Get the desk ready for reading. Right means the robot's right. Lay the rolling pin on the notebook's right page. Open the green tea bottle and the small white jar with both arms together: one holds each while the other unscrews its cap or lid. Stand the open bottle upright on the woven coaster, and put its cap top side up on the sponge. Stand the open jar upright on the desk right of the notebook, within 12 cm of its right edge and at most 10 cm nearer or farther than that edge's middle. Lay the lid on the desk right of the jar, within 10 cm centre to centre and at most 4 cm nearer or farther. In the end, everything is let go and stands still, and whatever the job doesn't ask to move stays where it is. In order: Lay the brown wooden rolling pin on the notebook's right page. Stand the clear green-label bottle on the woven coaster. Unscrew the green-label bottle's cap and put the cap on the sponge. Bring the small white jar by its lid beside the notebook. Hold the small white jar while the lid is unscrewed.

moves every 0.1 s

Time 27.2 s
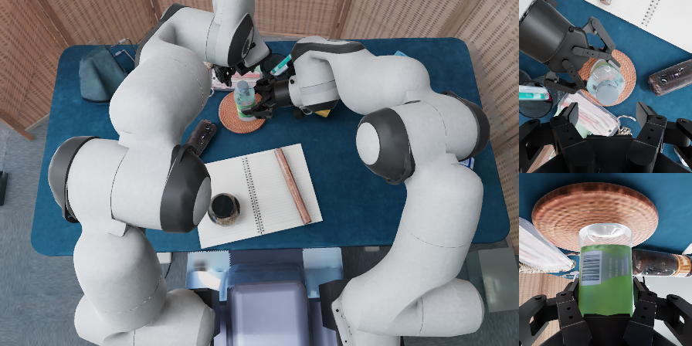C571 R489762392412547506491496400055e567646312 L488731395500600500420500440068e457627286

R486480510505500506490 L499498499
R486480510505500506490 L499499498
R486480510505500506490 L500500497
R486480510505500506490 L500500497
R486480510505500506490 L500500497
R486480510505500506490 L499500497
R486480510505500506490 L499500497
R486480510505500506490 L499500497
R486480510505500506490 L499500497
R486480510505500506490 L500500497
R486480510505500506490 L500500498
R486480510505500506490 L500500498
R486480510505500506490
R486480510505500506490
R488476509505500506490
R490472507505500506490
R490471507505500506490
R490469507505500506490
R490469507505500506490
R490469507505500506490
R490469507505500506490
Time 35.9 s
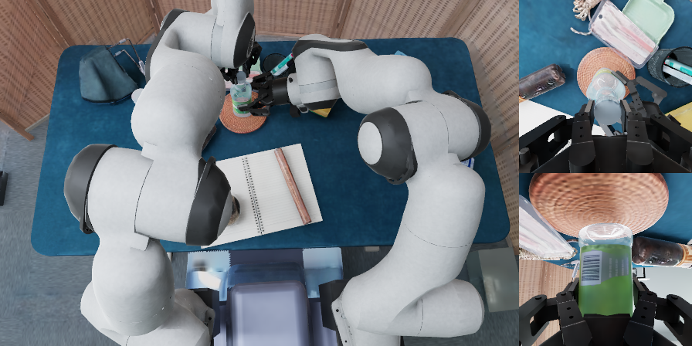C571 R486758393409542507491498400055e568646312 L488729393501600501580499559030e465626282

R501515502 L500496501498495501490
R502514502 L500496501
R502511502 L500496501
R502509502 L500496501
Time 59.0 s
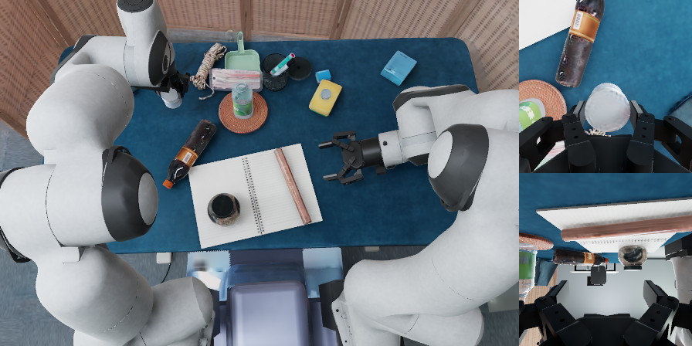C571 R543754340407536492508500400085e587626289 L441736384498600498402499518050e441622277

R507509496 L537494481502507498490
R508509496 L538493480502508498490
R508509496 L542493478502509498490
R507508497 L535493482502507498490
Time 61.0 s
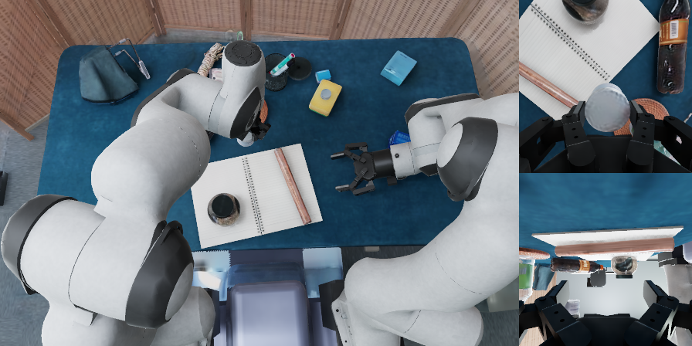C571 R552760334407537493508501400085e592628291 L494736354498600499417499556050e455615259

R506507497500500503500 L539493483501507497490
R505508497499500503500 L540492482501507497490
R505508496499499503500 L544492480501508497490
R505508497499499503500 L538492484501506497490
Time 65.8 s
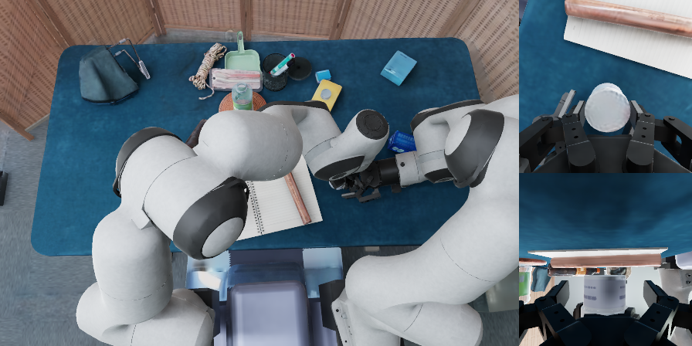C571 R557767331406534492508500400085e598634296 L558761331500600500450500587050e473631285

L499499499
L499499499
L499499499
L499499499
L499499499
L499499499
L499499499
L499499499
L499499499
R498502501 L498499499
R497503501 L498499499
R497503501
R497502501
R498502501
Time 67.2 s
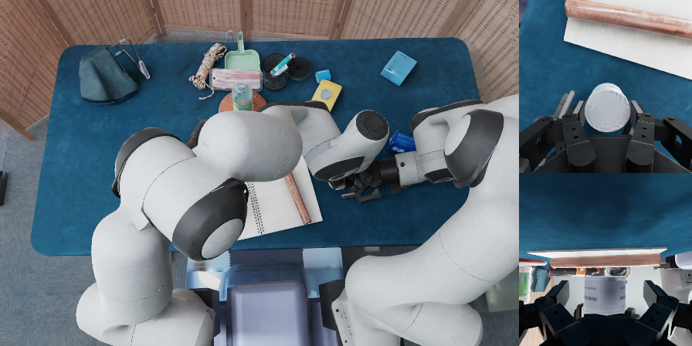C571 R557767331406534492509500400085e598634296 L558760331500600500451500587050e473630284

R498503501
R499503501
R499502501
R499502501
R499502501
R499502501500501500460
R499502501500501500460
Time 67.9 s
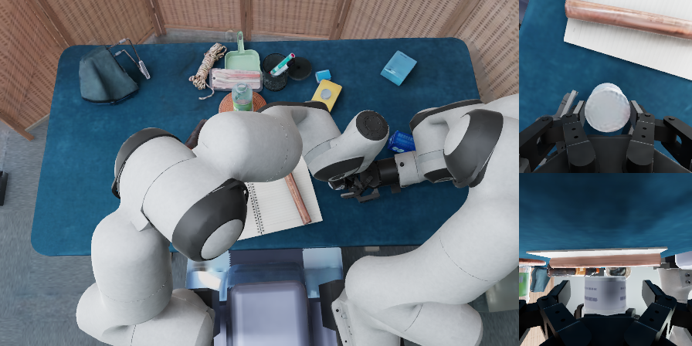C571 R557767331406534492509500400077e598634296 L557760331500600500451500587050e473630284

R499502501500501500460
R499502501500501500460
R499502501500501500460
R499502502501501500460
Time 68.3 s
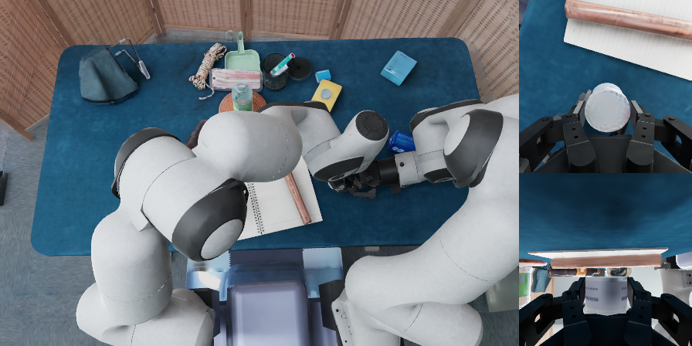C571 R557768331406534492508500400046e598634296 L557760331500600500451500587050e473630284

R499502500500500500460
R500502500501500500460 L502500501
R500501500501500500460 L502500500
L502500500
L503500500
L503500500
L503500500
L503500500500486500490
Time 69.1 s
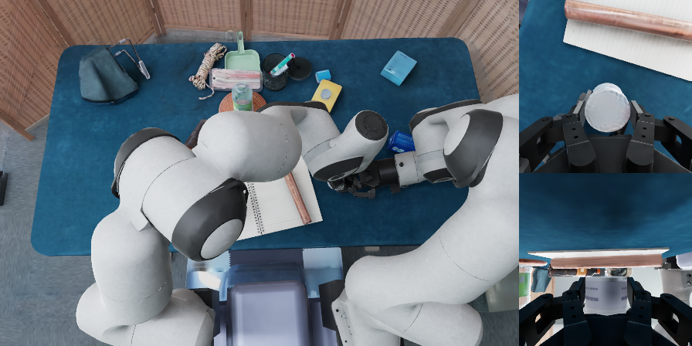C571 R557768331406534492508500400046e598634296 L557760331500600500450500586050e473630284

L502500500500471500490
L502500500500450500490
L502499500500435500490
L502498500500426500490
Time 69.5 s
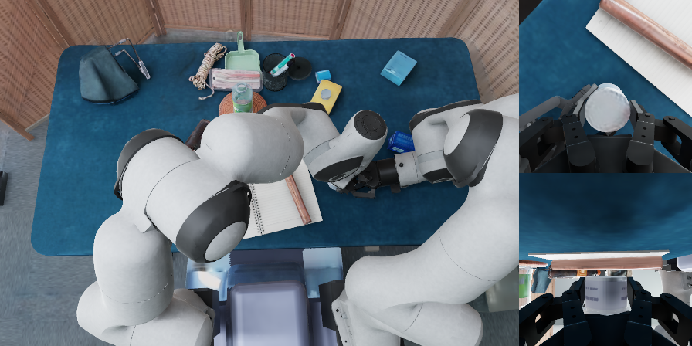C571 R557769331406535493508501400046e598635296 L557761331500600499416501554050e474630283

L502496500501421500490
R499498500 L502495500501420501490
R499498500 L501495500501419501490
R499498499 L501495500501418500490
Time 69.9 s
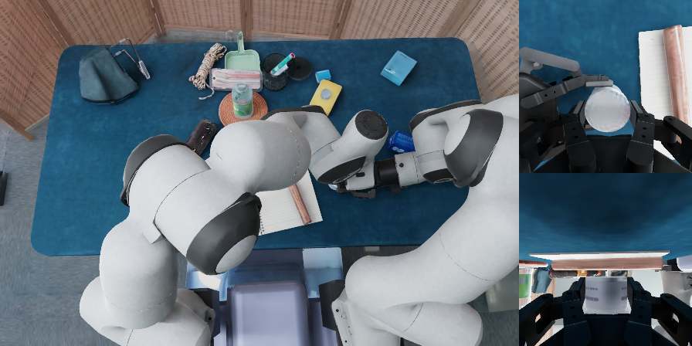C571 R557769331406535493508501400046e598635296 L557761331500600499403499477050e478629280

R499498499 L501495500501418500490
R499498499 L501496500501418500490
R499498499 L501497500501418500490
R499498499 L501498500501425500490
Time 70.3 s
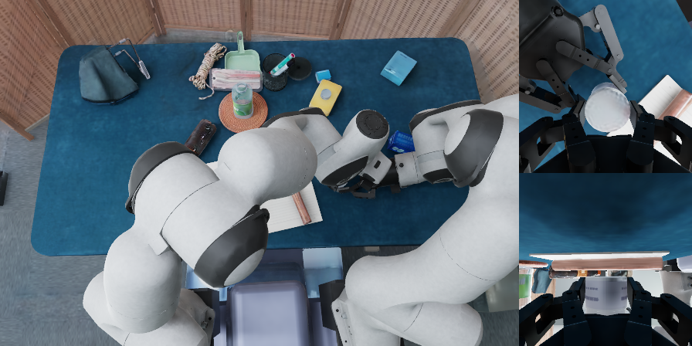C571 R557769331406535493508501400046e598635296 L558760331499600499450499414050e480629276

R499497499 L500498500501431500490
R499497499 L501497499501445500490
R499497499 L501495499500456499490
R499499499 L501493499500464499490
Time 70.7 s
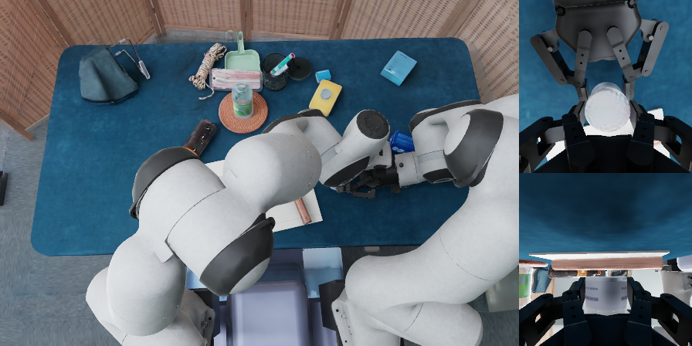C571 R557769331406534493508501400046e598635296 L557760331499600499502499400050e482628274

R500500499499500500490 L501491499500468499490
R500507499500500497490 L501489499501470500490
R500512499500500494490 L501489499501470500490
R502518501500500491490 L500491497500473501490
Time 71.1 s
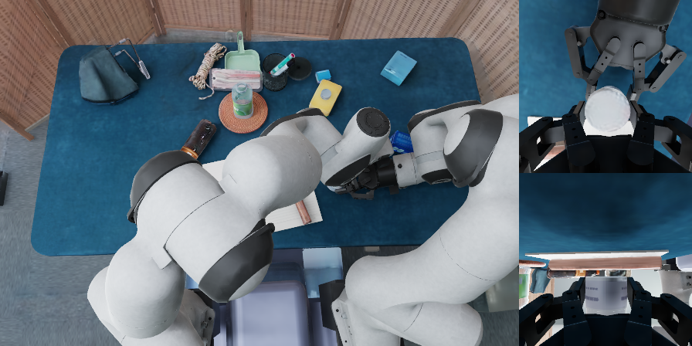C571 R556769330407535492509500400046e598635297 L558757332501600501531501405050e482627272

R504521502500500490490 L498495496499477501490
R504520504501501490490 L497497496499482501490
R504519505501501491490 L496499496498484502490
R504515505501502492490 L496499496498489502490
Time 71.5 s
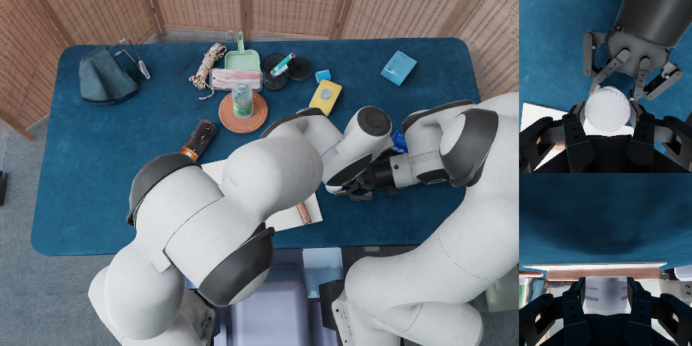C571 R556773330409541491510500400046e597635297 L559756332501600501547501412050e482627271

R505515505501502492490 L496500495498492502490
R505515505501502492490 L496500495498495502490
R505516504501502492490 L496500495498497502490
R505513504501501493490 L496500495498498502490
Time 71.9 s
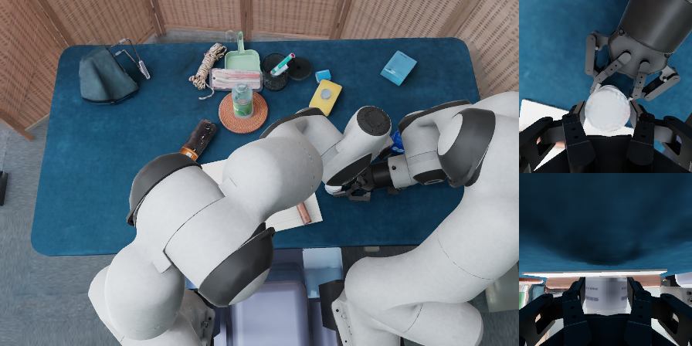C571 R556775330411544492509500400046e596635298 L559756332501600501550500413050e482627271

R505511504501501494490 L496500495499498502490
R505509505501501495490 L496500495499498502490
R505508505501502496490 L497499496
R505507505501502496490 L498499497
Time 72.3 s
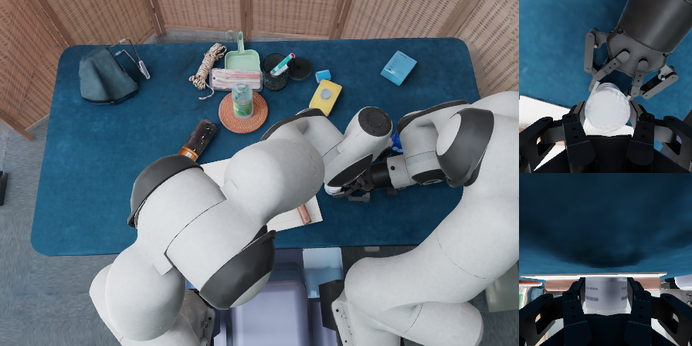C571 R556776330411545492509500400046e596635298 L558756331500600500551500414050e482626270

R506507505501502496490 L498499499
R505506504500501497490
R503504503
R502502502
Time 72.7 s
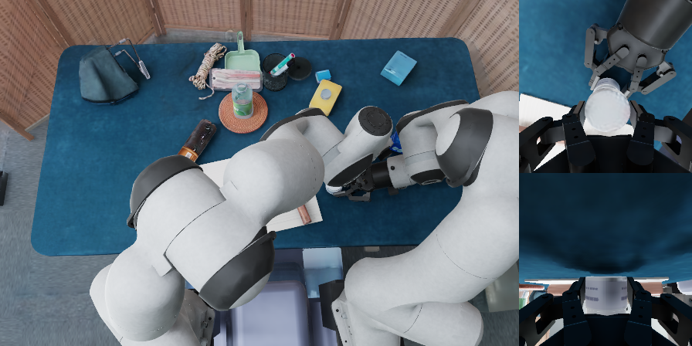C571 R556778331413548493509500400046e595635298 L558756331500600500551500414050e482626270

R501501502
R502501501
R502501501
hold
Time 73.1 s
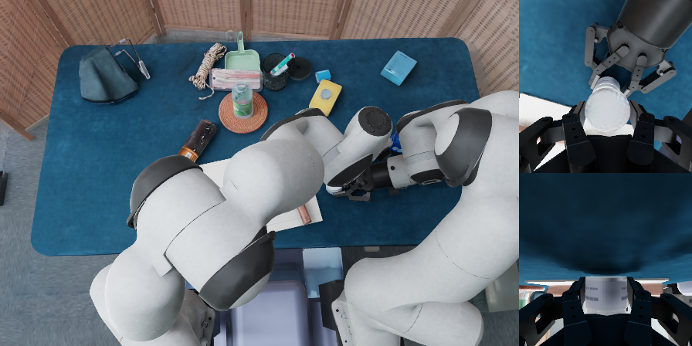C571 R557778331413548493508500400046e595635298 L558756331499600500551500414050e482626270

hold
hold
hold
hold
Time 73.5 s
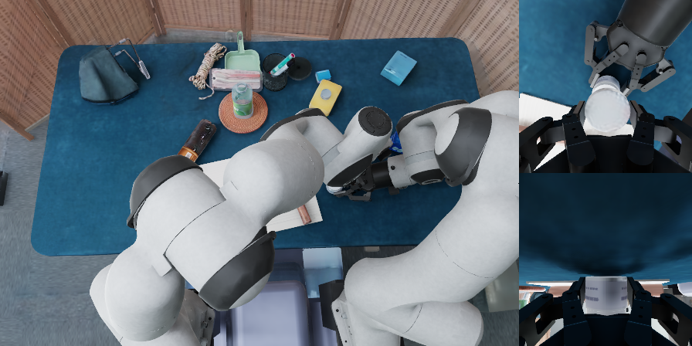C571 R557778331413548493508500400046e595635298 L558756331499600500551500414050e482626270

hold
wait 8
R499498500500500500531
R499498500500500500531
R500499500500500500531
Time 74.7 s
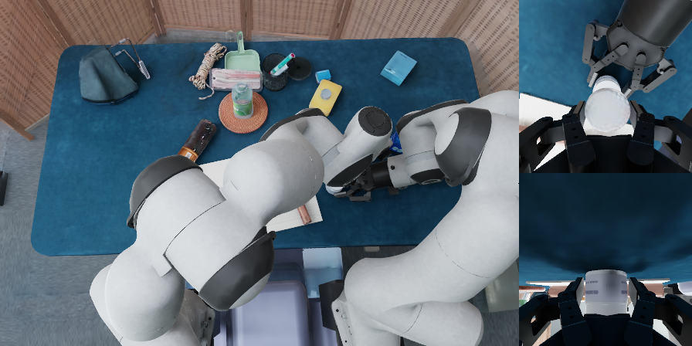C571 R557778331413548493508500400057e595635298 L557756331499600500551500414050e482626270

R500499500500500500524
R509487501500500500515
R518475501500500500507
R519474501
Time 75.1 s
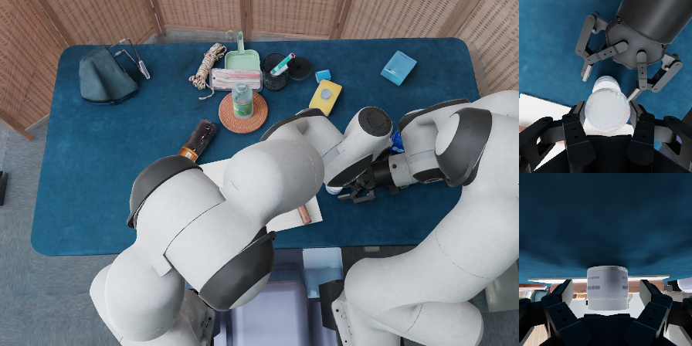C571 R558776332412547493508499400076e595634297 L558756331500600500551500414050e482626270

R520465505
R518458508
R517454510
R510460520
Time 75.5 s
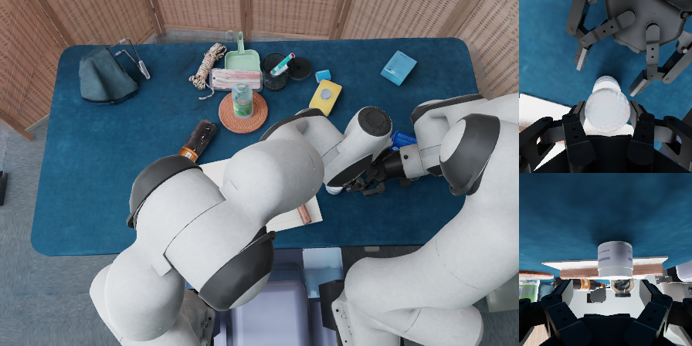C571 R563766336412547493508500400076e594630292 L558756331500600500551500414050e482626270

R503468529
R496476536
R494485529
R491489532
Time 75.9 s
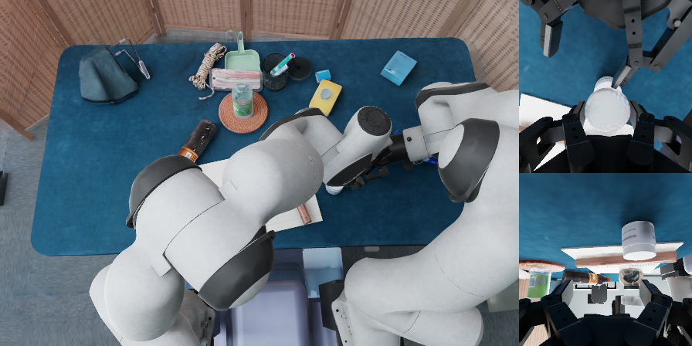C571 R562759344413548493508500400076e592628290 L557755332500600500552500415050e482626270

R490489538500501500500 L500501498
R489487547 L502503495
R490489542 L503505493
R488489545 L512506493499503501490
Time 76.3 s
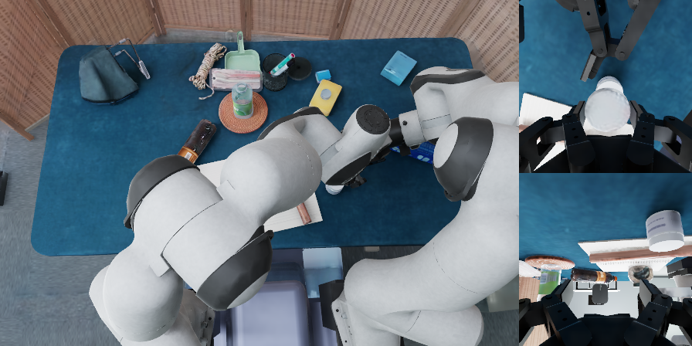C571 R560756355413549493508500400076e591628292 L557755332500600500552500414050e481626270

R489492545 L520505497499503501490
R489493548 L528505501500504501490
R492496539 L526505505500503501490
R492496540 L534510508500504501490
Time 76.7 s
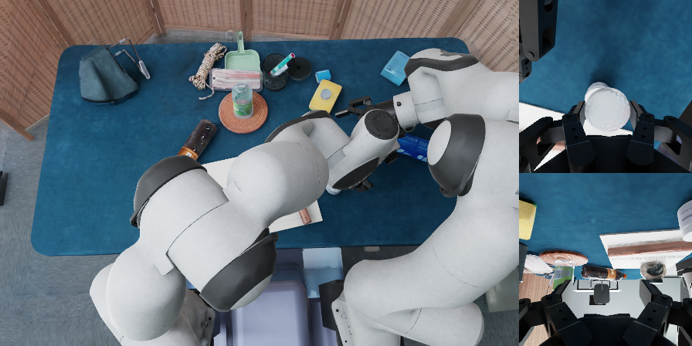C571 R556753366413549493508500400076e590631295 L563755329502600500549500413050e484627270

R492496541 L540515510499505502490
R492495544 L545519510499505502490
R493495542 L539532510500506503490
R493496538 L531543511500507503490
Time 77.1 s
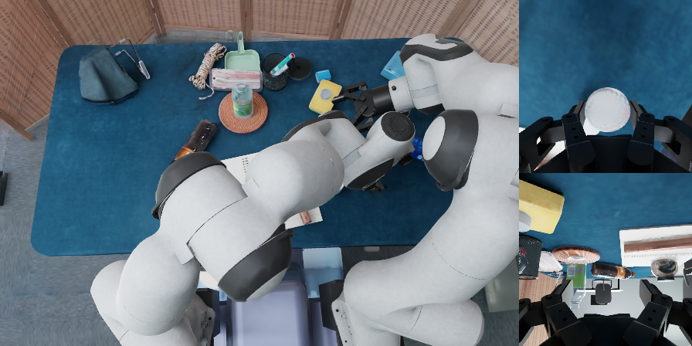C571 R554750377413549493508500400076e590634299 L573759329502600500545499411050e489632273

R495497532 L522549511500507503490
R497499522 L515552512500506502490
R499500514 L512553513501505501490
R501501508 L510544512501503501490
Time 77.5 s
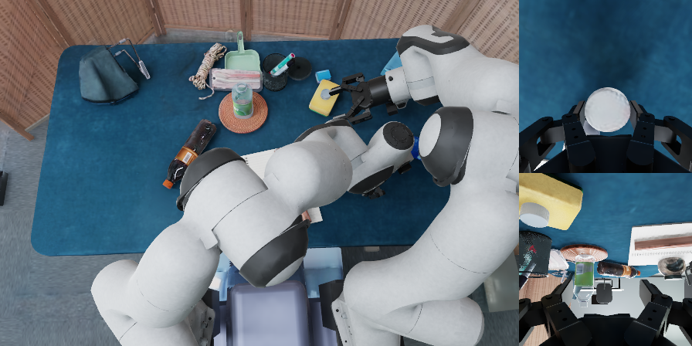C571 R552750382413549493508500400076e590636301 L575773329501600499542498409050e495640278

R501501506 L508535512501503501490
R501501505 L508522512
R501500504 L508512512502502501490
R501500503 L507506512502502501490
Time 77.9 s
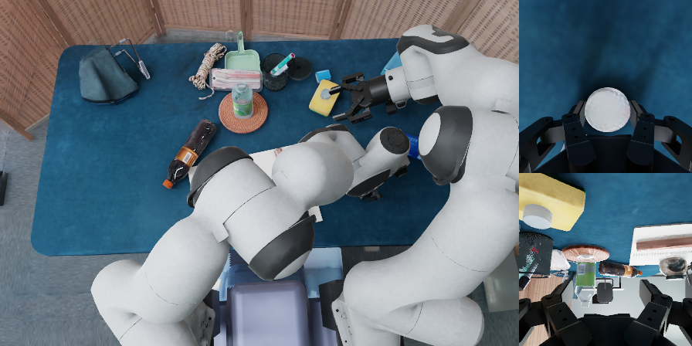C571 R552750383413548493508500400076e590637302 L576779329500600498541498409050e498644280

R501499502 L506503512502502500490
L505503511502502501520
L504504510502502501520
L503505509502501501520
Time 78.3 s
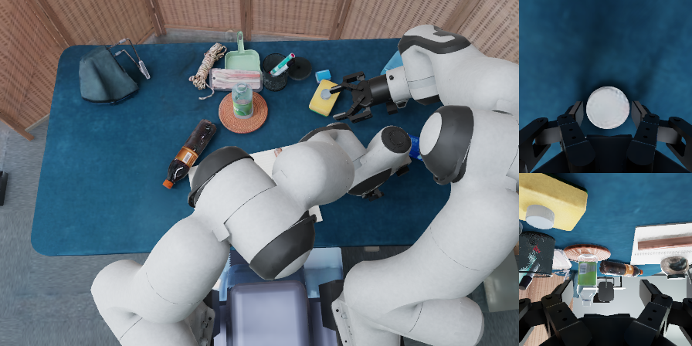C571 R553750384412548494507500400076e591637302 L577779331501600499540499408062e498645280

L502505507501501501512
L501492504
L501477501
L499461498
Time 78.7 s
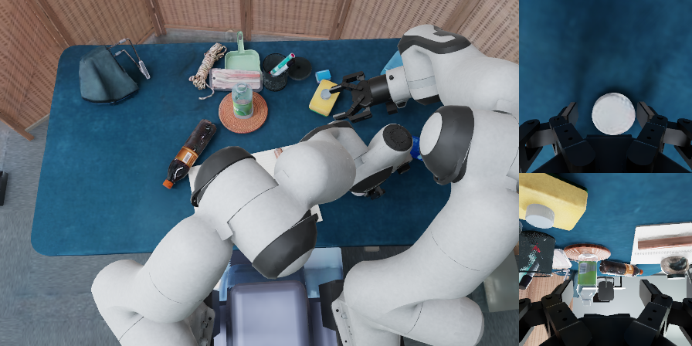C571 R553750384412548494507500400076e591637302 L578778333501600500539500408069e499645281

L496449496
L493446494
L489448491
L486456488
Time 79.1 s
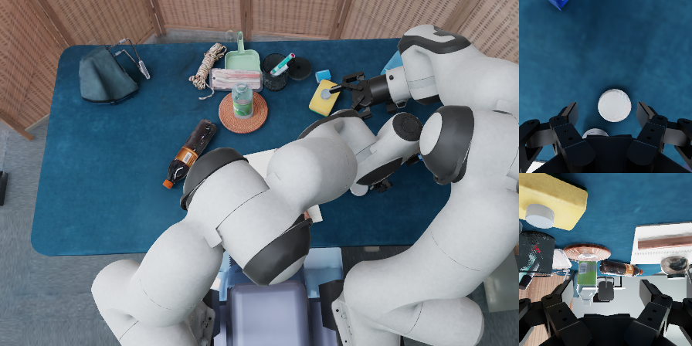C571 R553750384412548494507500400076e591637302 L579766335500600502539501408069e496640278

L484464485
L482472483
L483479482
L483482482
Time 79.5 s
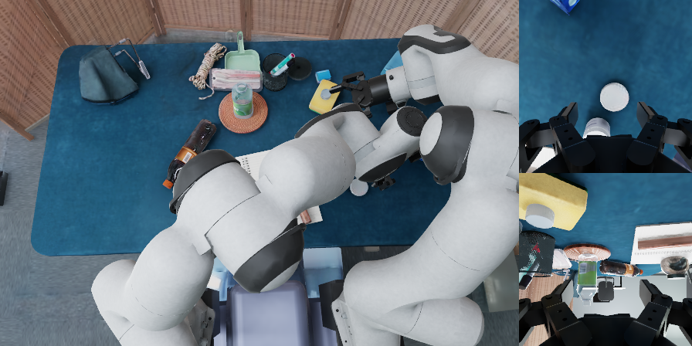C571 R553750384412548494507500400076e591637302 L578759334500600502539502408069e493636276

L484484483
L484484483
L484483483
L484483483
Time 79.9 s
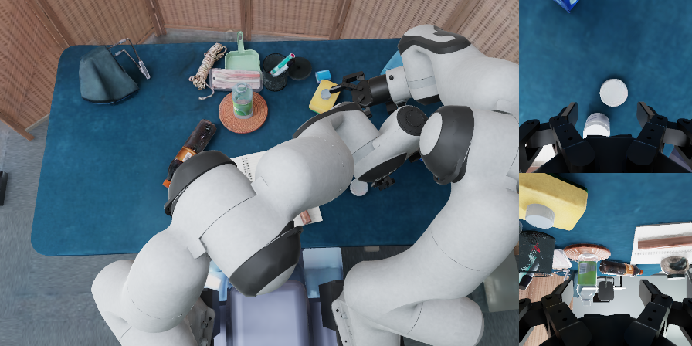C571 R553750384412548494507500400076e591637302 L577756334500600502539502408069e492635274

L484483483
L485486483
L487489484
L488491485497499500500
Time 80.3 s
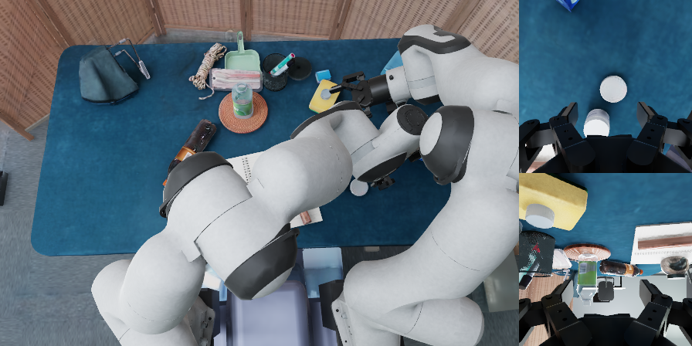C571 R553750384412548494507500400076e591637302 L576754333500600502539502408069e490633273

L488493485497499500500
L489493485497499500500
L489493485497499500500
L490493487
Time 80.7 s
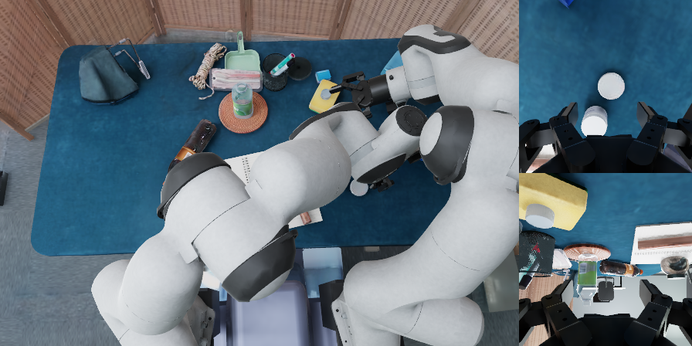C571 R553750384412548494507500400076e591637302 L575754331499600501539501408069e490632273

L492494490
L494497495
L497500499
L500502501
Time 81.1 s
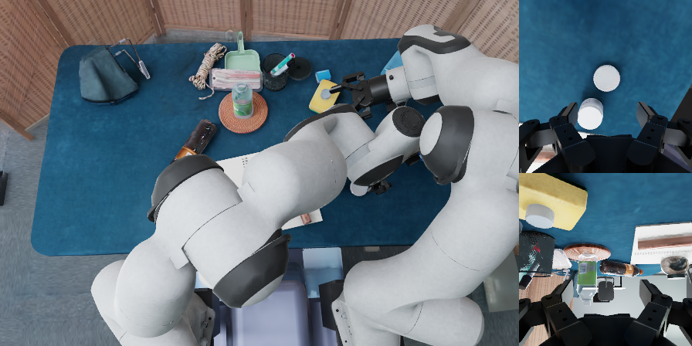C571 R553750384412548494507500400076e591637302 L572752329499600500540500408069e487630271

L502503502
L503503502
L504502502
L504502502
L504502502
L504502502
L503502502
L503502503
L504502503
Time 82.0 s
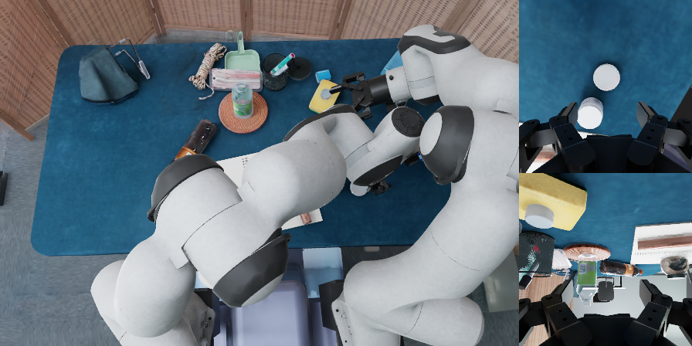C571 R553750383412548494507500400076e591637302 L572752329499600500540500408069e487630271

L504501503
L503501502
L502500502
hold
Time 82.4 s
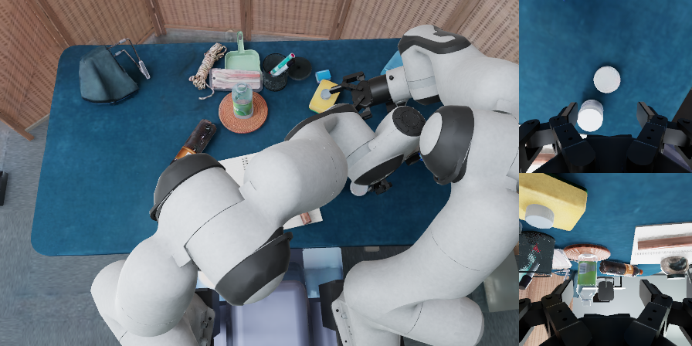C571 R553750383412548494507500400076e591637302 L573753329500600500540500408069e488631272

hold
hold
hold
hold
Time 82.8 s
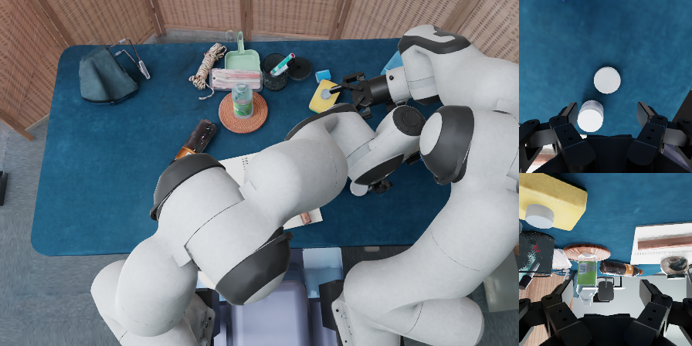C571 R553750383412548494507500400076e591637302 L573752329500600500540500408069e488631272

hold
hold
hold
hold
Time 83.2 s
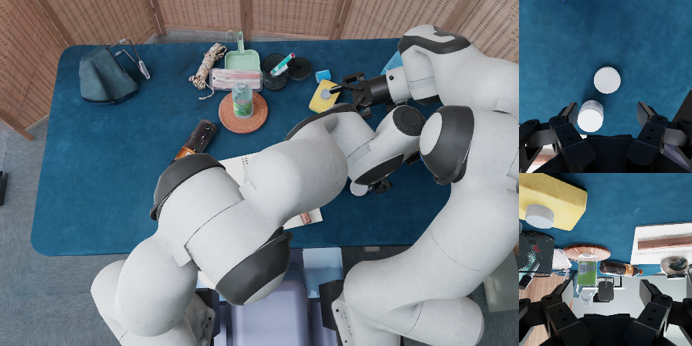C571 R553750383412548494507500400076e591637302 L573752329500600500540500408069e488631272

hold
hold
hold
hold
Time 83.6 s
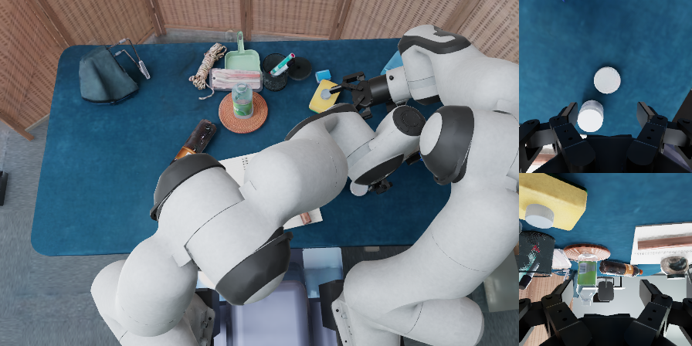C571 R553750383412548494507500400076e591637302 L573752329500600500540500408069e488631272

done
